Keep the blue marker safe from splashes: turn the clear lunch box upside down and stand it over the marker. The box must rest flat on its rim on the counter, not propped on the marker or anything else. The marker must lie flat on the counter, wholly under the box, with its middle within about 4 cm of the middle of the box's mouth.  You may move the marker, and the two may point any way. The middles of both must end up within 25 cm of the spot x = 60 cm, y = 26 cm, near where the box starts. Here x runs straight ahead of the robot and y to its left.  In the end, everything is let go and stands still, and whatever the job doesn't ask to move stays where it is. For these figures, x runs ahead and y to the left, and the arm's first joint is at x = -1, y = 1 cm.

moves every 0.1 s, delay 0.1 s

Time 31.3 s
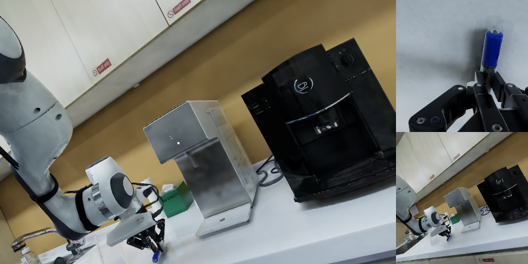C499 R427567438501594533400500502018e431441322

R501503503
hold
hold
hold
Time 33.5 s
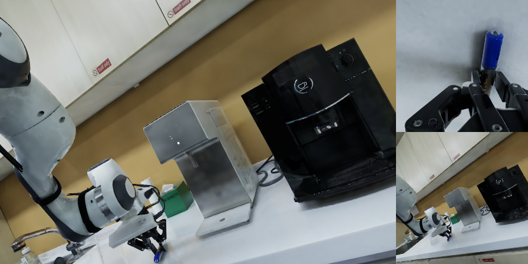C499 R428568440501594534400500503032e431442324

R500499499500500500507
hold
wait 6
R497475495499499499507
R495452489499498498507
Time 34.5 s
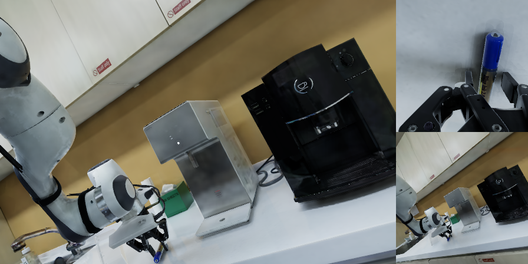C499 R428568439501594534400500503044e431441323

R487431490496494495517
R479420492494491493512
R472417498492487491521
R470420505491485490513
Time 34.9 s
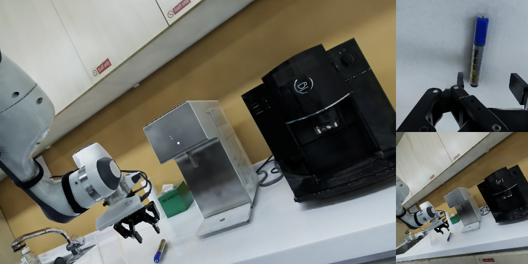C499 R425550438504595532400505499063e428435315

R467426513490484489523
R465432518490483488514
R460457524491484489514
R457479527491485491507
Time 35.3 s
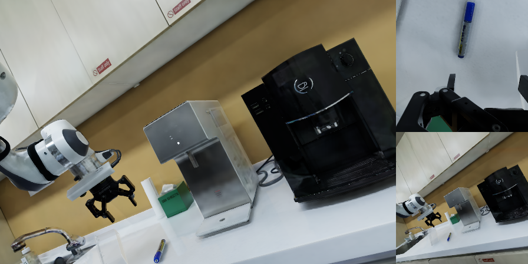C499 R415526439512596525403517484084e424432308

R455498530491486492500
R465508528492489495500
R465514531493490496500
R463514531493490496500
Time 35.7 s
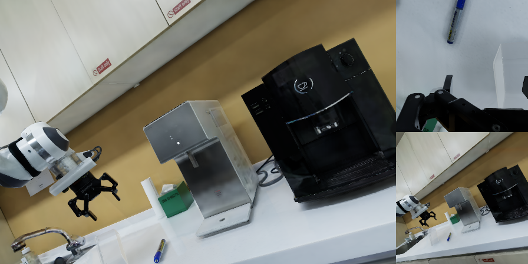C499 R403522442518596521407524473088e420435314

R458514532493490495500
R463511528494491496500
R461513528494491496500
R461514528493491496500
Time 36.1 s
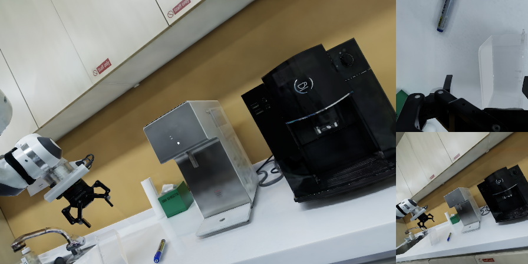C499 R393524448523596518411528465088e416442323

R466513526493492497500
R469525524492492502500
R475534521491493507500
R482535518491494508500
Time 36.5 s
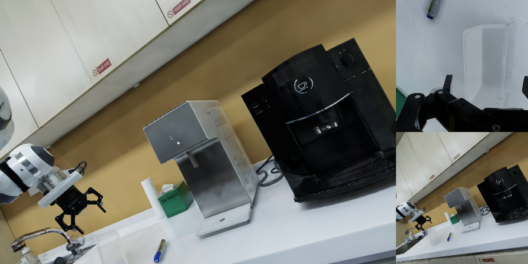C499 R384528452525596516414529458088e412449330

R489536514490496512500
R492532511490497514500
R495528509491497515500
R499522509491497515500
